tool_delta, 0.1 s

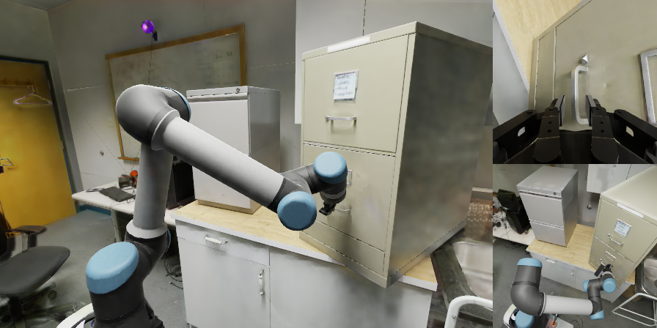R 284 327 756, 31 64 70, 59 -71 38, 26. Camera 580, -1 23 97, 100 4 0

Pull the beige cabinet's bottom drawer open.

R503498528500500500499
